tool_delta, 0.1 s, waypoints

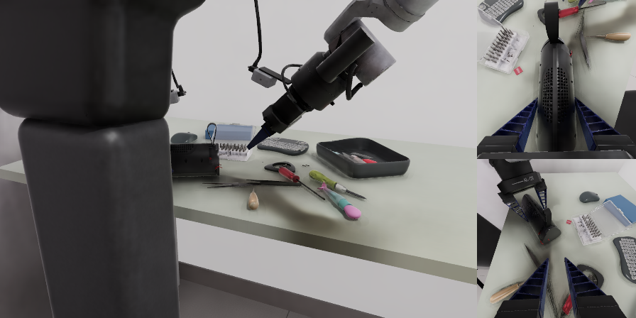R 34 219 759, -67 66 34, 44 -3 90, 33. L -150 272 774, 61 79 6, 9 1 -100, 73. Camera 300, 0 32 95, 100 0 0

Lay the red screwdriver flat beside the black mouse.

R489502485488506513498 L500500500499501499460
